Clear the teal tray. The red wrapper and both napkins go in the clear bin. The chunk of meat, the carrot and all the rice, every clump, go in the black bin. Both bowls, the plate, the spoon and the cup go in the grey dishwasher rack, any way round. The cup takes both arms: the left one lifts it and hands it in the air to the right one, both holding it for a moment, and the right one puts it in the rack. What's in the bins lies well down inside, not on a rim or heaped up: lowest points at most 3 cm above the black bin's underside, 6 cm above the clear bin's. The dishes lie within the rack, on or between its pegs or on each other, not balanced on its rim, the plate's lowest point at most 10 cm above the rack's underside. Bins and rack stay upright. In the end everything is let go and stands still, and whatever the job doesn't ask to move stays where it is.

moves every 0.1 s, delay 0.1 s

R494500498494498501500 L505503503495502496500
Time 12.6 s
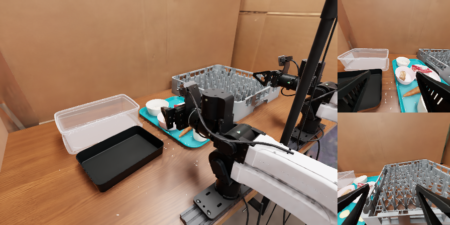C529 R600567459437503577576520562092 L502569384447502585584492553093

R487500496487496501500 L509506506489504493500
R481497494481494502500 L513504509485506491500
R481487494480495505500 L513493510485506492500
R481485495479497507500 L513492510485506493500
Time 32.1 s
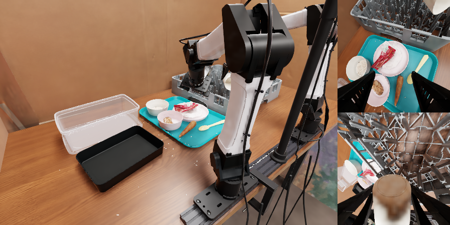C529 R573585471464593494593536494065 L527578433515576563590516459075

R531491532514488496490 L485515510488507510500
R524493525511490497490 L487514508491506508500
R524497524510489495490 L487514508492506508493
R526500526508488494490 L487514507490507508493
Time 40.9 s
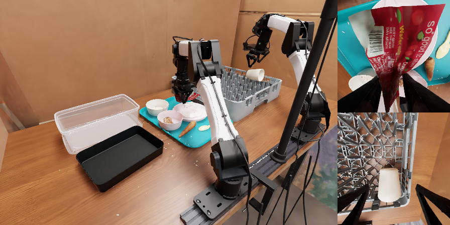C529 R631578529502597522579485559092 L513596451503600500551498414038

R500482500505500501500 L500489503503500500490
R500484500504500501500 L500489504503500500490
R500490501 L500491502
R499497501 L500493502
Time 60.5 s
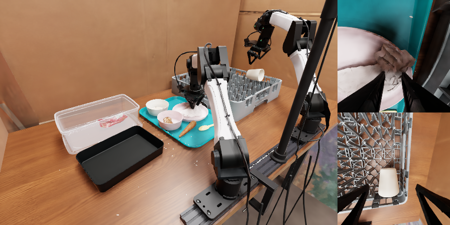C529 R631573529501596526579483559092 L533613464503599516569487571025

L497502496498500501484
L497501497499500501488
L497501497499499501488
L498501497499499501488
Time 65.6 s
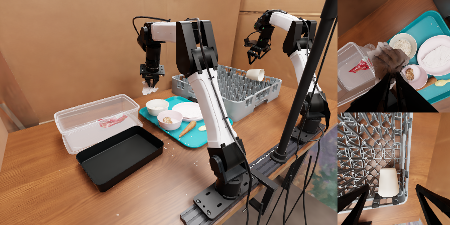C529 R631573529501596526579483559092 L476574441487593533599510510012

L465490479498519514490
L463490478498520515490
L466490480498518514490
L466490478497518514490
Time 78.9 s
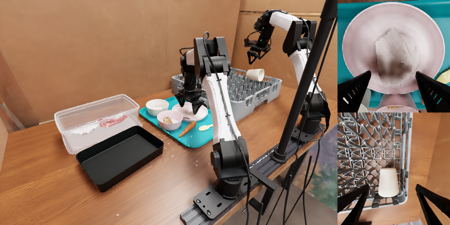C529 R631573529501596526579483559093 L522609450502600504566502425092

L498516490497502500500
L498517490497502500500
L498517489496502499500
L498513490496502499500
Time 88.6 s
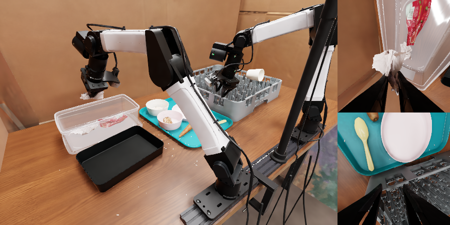C529 R558591448487596523460473588039 L419571414457584534552553433019

R476511483504487499495 L472515495497501503490
R476514481504486499500 L472514495498501503490
R479513483503488499500 L476516493497500502490
R484512487503490499500 L484516496
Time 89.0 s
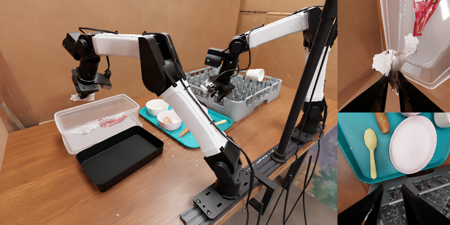C529 R551595442484596523449472581035 L411571412453582533550555433019

R487511490503492499500 L490515499
R490511492503493499500 L493515501
R492511493502493498500 L494515501
R494511493502494498500 L494516500
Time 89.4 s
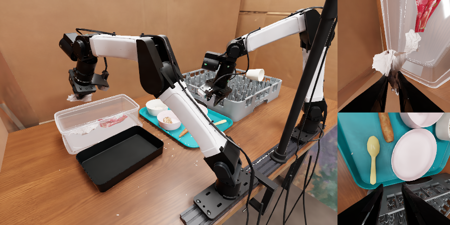C529 R547598439482595524444470577035 L409571411452581533549556433019

R495511493502494498500 L494516500
R495511492502495498500 L495514500
R496512492502495497500 L496507499
R498512494501496497500 L497500499
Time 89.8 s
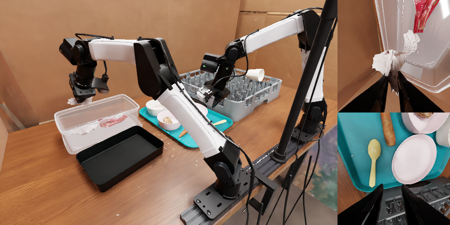C529 R545599437481595524440470574035 L408575412454583532550554432019

R499509496501497498500 L498497499
R500507497 L499498499
R500506497
R501507497
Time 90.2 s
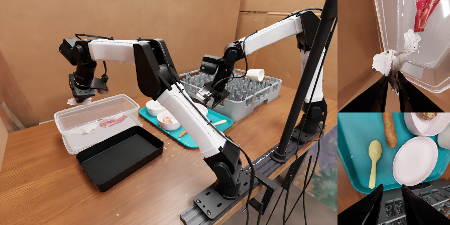C529 R545600437481595524439470573035 L408575412453583532549554432019

R501507497
R501506497
R502505498
R501503499
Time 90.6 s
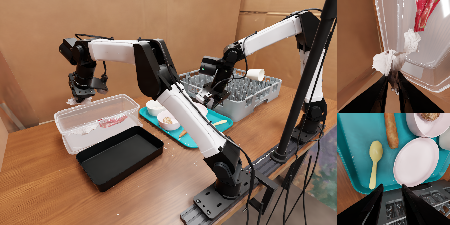C529 R545601436482595524438470572035 L408575412453583531549554432019

hold
hold
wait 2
R494514502 L499512500499500498490
R488527505 L499525500498501497490
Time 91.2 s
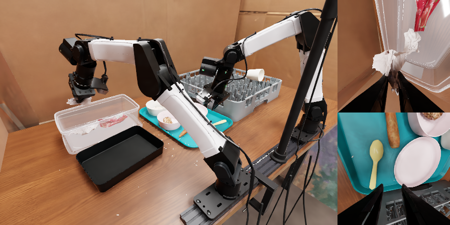C529 R544602436481595524437470572035 L408575412453582532549554432019

R491528504 L499527500498501496490
R496527505 L501540500497500494490
R495523507 L502550499496500492490
R496518507 L503547499496500492490
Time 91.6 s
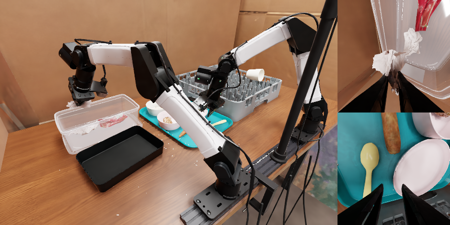C529 R540611437481595524437470571035 L406580412454583531549553431019

R500516506 L505547499495500491490
R500511506 L504542499496500493490
R499508506 L503536499497500494490
R500507506 L503529500497500495490
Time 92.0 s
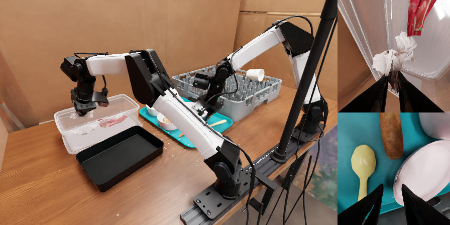C529 R539617437482595524436470571035 L406592412459587528553547430019

R501505506 L503522500498501496490
R502503506 L502518500498501497490
R502501506 L502514501
R502501506 L501514501499500498490
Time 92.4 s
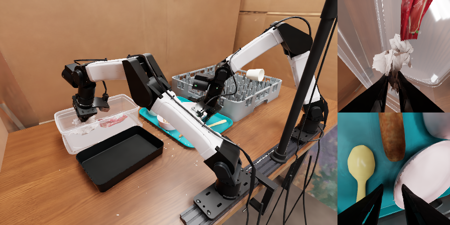C529 R539618437482595524436470571035 L406598412462589526554544429019

R502500506 L501515501
R502500506 L501516501499500497490
R502500505 L501515501
R501500503 L502513501
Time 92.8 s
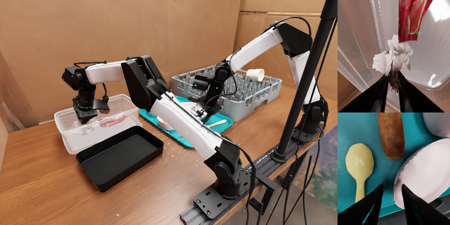C529 R539618438482595524436470571035 L406601412463589526555543428019

L503510500
L503508500
L503507500
L503507500
L503507500
L503507500
L503507500
L503506500
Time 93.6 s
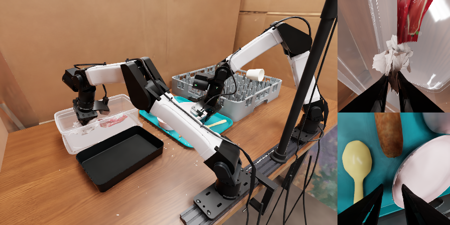C529 R539618439482595524437470571035 L406602412463590525555543428019

L503505500
L502504500
L502503500
L502503500
L502503500
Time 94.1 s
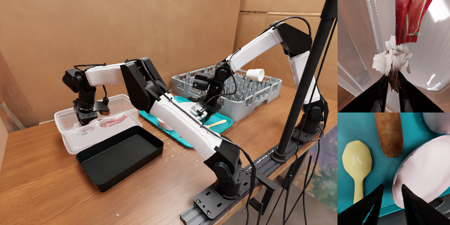C529 R539618439482595524437470571035 L406603412464590525555542428019

L502502500
L502502500
L502502500
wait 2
L500498501
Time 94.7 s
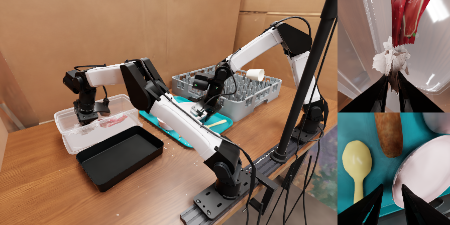C529 R539618439482595524437470571035 L406604412465590525556541428019

L500498501
L500498501
L500498501
L499498501
L499498501
R500500500500500500465 L499498501500500500528
R500500500500500500465 L499498501500500500528
R500500500500500500489 L499497501500500501521
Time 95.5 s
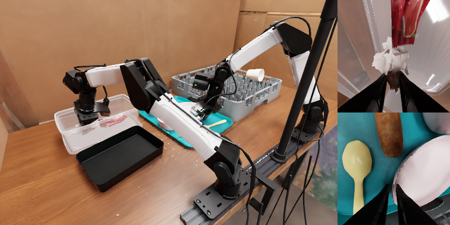C529 R539618439482595525437470571008 L407605412465590525556541428035

L498497501
L498497501
L499497501
R501488499 L499478501502500503500
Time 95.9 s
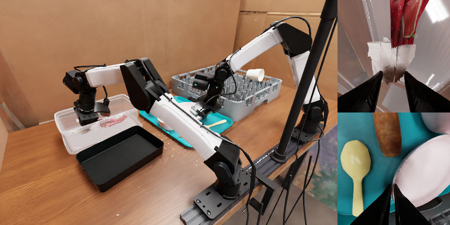C529 R539618439482595525437469571004 L407605412465591525556541428045

R501474499 L500459500503500506500
R499454499 L501436499505500509500
R496438499 L503414499507500512500
R490445501501500507497 L503425499506500510500
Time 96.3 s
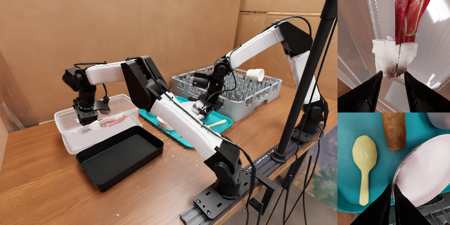C529 R543614438490597523435476572003 L406599412463589526554544429045

R482434503503500511497 L505435497505500508500
R485427502503500510498 L506449496503500506500
R486433502503500510498 L505462497503500505500
R484444502503500512498 L502463499503500506500
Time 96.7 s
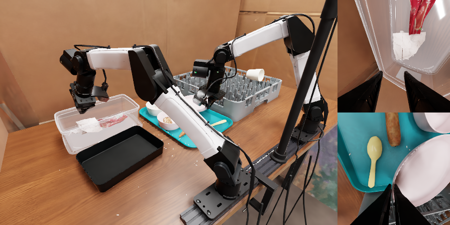C529 R543601438492597522434478572003 L407584412457586529552550430045

R488457501503500511498 L502466499503500505500
R492465500502500508498 L502471499503500504500
R492465500502500508498 L501473499502500504500
R490463500502500509498 L501474499502500504500
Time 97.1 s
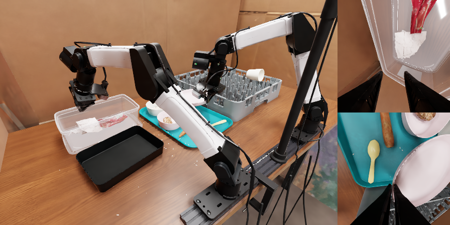C529 R542595438490597523435476572003 L407582412456585530551551430045

R490464501502500509498 L501475499503500504500
R491467500502500509498 L500480500502500504500
R491470500502500509498 L500491500
R492472500502500508498 L500503500
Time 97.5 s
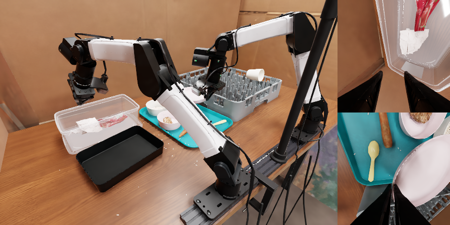C529 R541592439489597523435476572003 L408574412453582532549555432045

R492472500502500508498 L500509500
R492473500502500509498 L500509500
R492474500502500509498 L501510499
R493476500502500508498 L501510499
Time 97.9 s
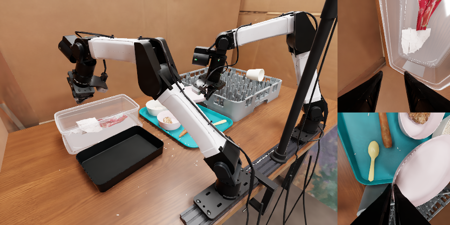C529 R541591439488597523435475572003 L408573412452581533548556432045

R494483500502500506498 L501508499
R496493500 L500505500
L500504500
L500504500
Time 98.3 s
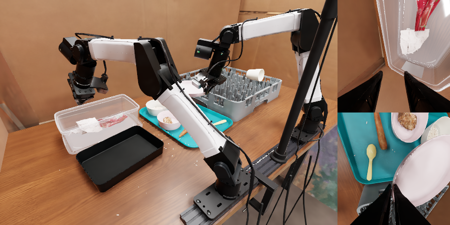C529 R540585439482595525437470571003 L408574412453582532549555432045

R500502500 L500504500
R500502500 L500504500
R501502499 L500503500
R501502499 L500503500
R501502499 L500503500
R501502499 L499502500
R501502499
R501502499
R501502499
R510502512499501499498 L510502502501497496500
R518501524500503499498 L521503503503494493500
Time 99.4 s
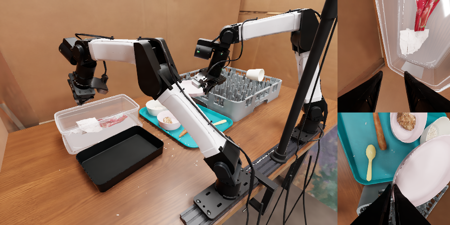C529 R539585439482595525437469572003 L408575412453582532549555432045

R523500529500504498498 L526504502503492491500
R527497535500504499498 L532496505505490491500
R527497535500503499498 L535482508507489492500
R529498537500503498498 L537476507508488493500
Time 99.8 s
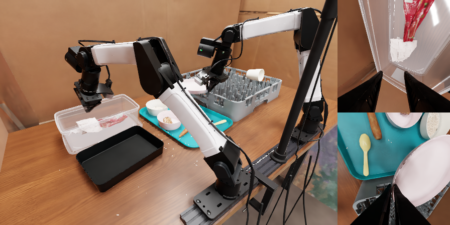C529 R546585448484595526443470576003 L415583412461588529560548435045

R522499526 L527476505507490495500
R522500525500500499498 L527480504506489494500
R524499528500501499498 L530485505506488493500
R529498534500502499498 L535486506506487491500
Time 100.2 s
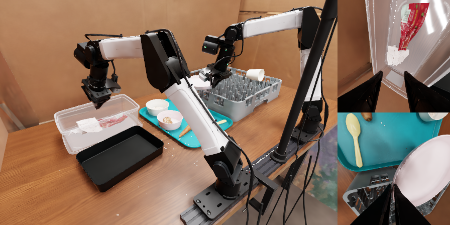C529 R552585458486595527446470579003 L423581413465589528569545444045

R523499527 L528483505505490494500
R523499525499501499498 L527481505505489495505
R523500527499501499498 L529482504505488494505
R528499533499503499498 L535484504505487492500
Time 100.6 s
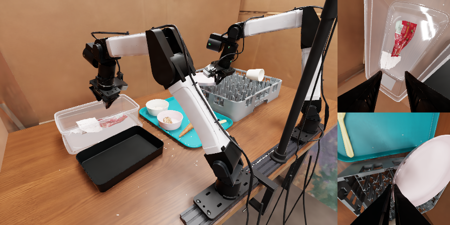C529 R560584468488595528451470582003 L432581415470592527578540452049

R522499525 L527483504505489494500
R520498525500501499498 L526483504504488494500
R521498528499501499498 L529484504504487493500
R525497535500502499498 L533484505504486493500
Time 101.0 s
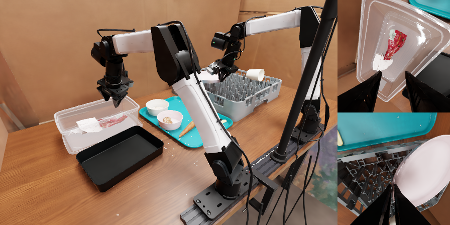C529 R567584477490595528455470584003 L440581416476594525586533461050

R519497528 L527483505504489495500
R518500527499500499498 L531482504503487494500
R519503529498500499498 L538484504502483492500
R516504526 L533485504502485493500
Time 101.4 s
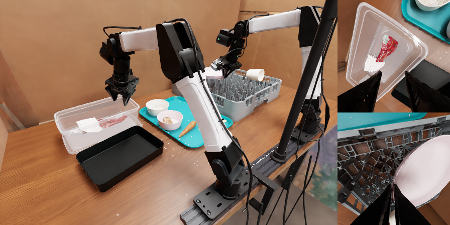C529 R574581486491595531460468586003 L449581417481596522592525471050

R510507516497499498498 L535484506502483493500
R502509505497497498498 L538485504501481492500
R500508503497497498498 L532484503502483495500
R500507503497498498498 L534486505501483495500
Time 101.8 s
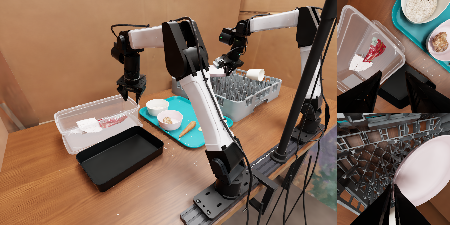C529 R577581491491595531461468586003 L460581420488598518598515484050

R500507503497498498498 L538490503499481494500
R500507503497498499498 L533492502499483495500
R501507502 L534498503499482496500
R501504501 L535501502499481496500
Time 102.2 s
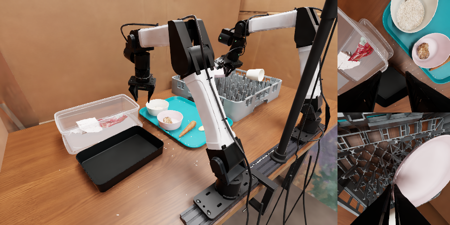C529 R577582491492595529460470586003 L471582422492599514600508498050

L537503502498482496500
L537506503498482497500
L533507503498483498500
L528506502499484499500
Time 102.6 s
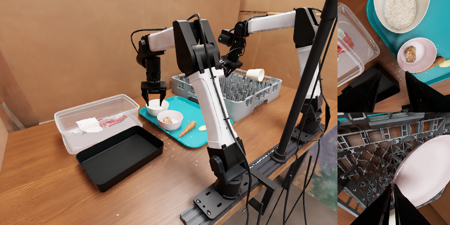C529 R577583491492596528459471586003 L483589423498600507599501512050

L522503503500486500500
L515499501500489500500
L512497502501491501500
L511498501501493501500
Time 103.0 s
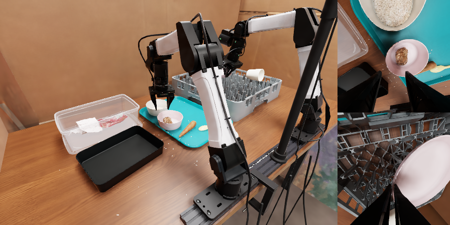C529 R577583491492596528459471586003 L490593424499600504597500523050

L511499501500494500500
L510497501501495501500
L509497502501495501500
L509499501500496500500
